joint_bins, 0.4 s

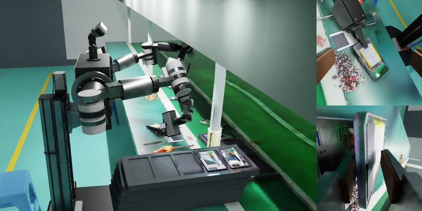R joints 3 107 -42 -65 26 -34 -23, 370 106 51, -32 81 -48, -17 45 88, 21. L joints -13 60 8 -73 34 -87 -117, 443 217 279, -42 -57 -71, -90 36 24, 74. Camera 84 -1769 878, 13 93 -34, 99 -14 0

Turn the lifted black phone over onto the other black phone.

138 138 117 127 122 133 144 133 128 128 128 128 128 128 128 255
